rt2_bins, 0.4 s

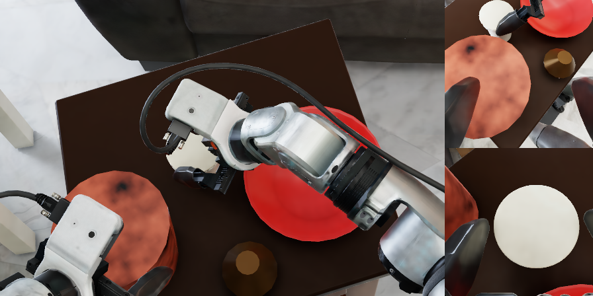R 386 10 823, 46 53 -71, 75 -66 -1, 77. L 248 104 921, 45 -53 -72, -76 -65 0, 77. Camera 4 1 1607, 43 -2 -90, -27 -96 -10

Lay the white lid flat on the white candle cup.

0 126 126 138 128 128 128 0 128 128 128 128 128 128 0
